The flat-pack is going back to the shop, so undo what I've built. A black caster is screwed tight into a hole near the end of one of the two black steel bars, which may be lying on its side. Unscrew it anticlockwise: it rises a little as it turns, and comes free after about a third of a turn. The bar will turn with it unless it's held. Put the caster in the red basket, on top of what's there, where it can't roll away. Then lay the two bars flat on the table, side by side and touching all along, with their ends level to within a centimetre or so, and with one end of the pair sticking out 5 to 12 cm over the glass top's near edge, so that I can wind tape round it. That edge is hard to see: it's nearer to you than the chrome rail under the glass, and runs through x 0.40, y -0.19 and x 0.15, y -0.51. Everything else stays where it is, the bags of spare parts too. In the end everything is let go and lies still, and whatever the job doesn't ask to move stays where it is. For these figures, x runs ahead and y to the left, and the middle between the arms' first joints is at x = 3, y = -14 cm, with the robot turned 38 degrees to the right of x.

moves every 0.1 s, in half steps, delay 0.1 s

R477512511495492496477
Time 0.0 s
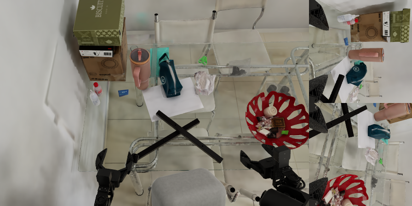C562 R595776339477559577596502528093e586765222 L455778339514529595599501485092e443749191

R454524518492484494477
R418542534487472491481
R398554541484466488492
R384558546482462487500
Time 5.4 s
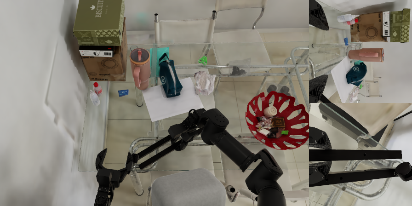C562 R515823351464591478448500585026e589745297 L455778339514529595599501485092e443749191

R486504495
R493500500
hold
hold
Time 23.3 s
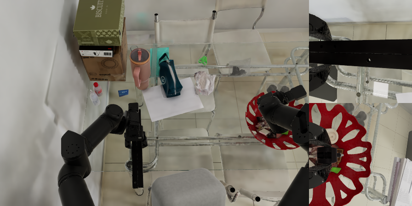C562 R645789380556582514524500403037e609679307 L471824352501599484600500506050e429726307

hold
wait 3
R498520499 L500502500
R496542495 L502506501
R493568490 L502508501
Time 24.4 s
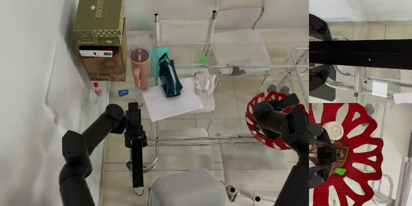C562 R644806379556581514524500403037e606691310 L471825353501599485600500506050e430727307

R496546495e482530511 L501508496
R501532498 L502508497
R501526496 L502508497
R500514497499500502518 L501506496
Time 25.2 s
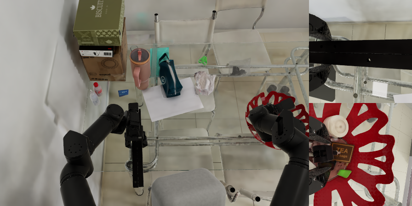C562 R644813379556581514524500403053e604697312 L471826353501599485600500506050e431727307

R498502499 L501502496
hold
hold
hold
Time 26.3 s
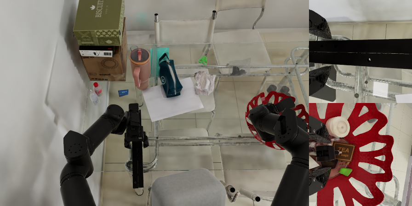C562 R643809378555582513524499403057e605692311 L471826352501599484600500506065e430727307

R507390508503500500531 L499434504500500500522
R504402505500500500513 L500420503500500500509
R505428504 L500432503
R505450504 L499452504
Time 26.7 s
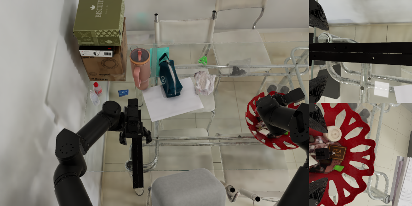C562 R643790378555582513524500403093e608678307 L471813352501599484600500506092e425723307

R503476500 L499478502
R504488501 L499492502e496488502
R504496498 Le496490502
R504498498 L496502499
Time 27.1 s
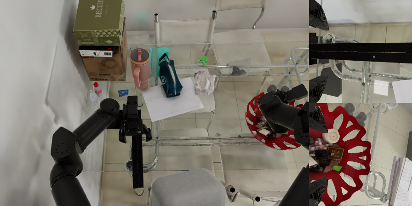C562 R643785379555582514524500403093e609674306 L471808352501599484600500506092e423720307

R504498501
hold
hold
hold
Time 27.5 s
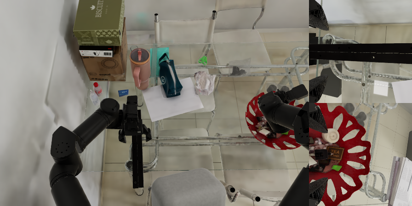C562 R643785379555582514524500403093e609674306 L471808352501599484600500506092e423720307

hold
hold
hold
hold
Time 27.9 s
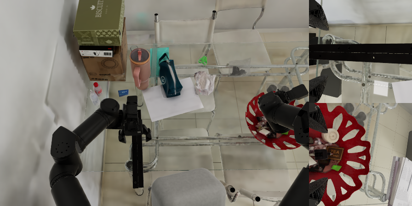C562 R643785379555582514524500403093e609674306 L471808352501599484600500506092e423720307

hold
hold
hold
hold
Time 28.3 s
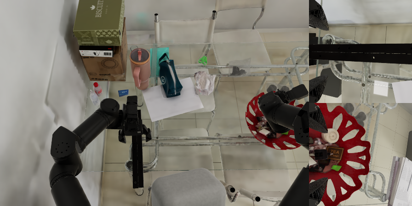C562 R643785379555582514524500403093e609674306 L471808352501599484600500506092e423720307

hold
hold
hold
hold
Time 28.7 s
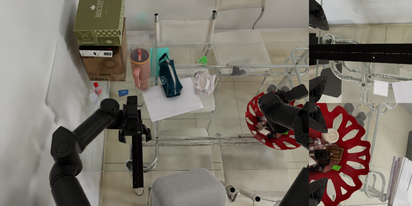C562 R643785379555582514524500403093e609674306 L471808352501599484600500506092e423720307

done
